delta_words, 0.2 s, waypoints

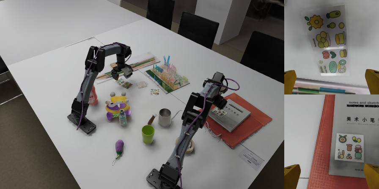R 440 840 828, 39 84 37, 66 2 -75, 83. L -148 894 1144, 0 100 -1, -73 -1 -69, 91. Camera 956, 0 69 73, 100 0 0

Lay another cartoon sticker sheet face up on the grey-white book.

R left 29 up 10 away 21 tipaway 3 ccw 5 tipright 3 open 1 L down 1 tipaway 0 close 1
